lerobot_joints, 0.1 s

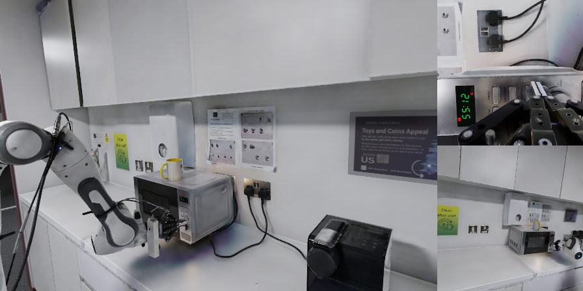R joints -9 5 8 -146 -159 119 80, 620 -76 123, 94 -33 -4, -4 2 -100, 0. Camera -82 -803 580, 79 59 -14, 60 -80 -4
{"j1.pos": -9.0, "j2.pos": 5.3, "j3.pos": 8.2, "j4.pos": -146.0, "j5.pos": -158.9, "j6.pos": 119.4, "j7.pos": 79.8, "grip.pos": 0}

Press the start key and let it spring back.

{"j1.pos": -9.0, "j2.pos": 5.8, "j3.pos": 8.2, "j4.pos": -144.9, "j5.pos": -157.5, "j6.pos": 120.2, "j7.pos": 78.6, "grip.pos": 0}
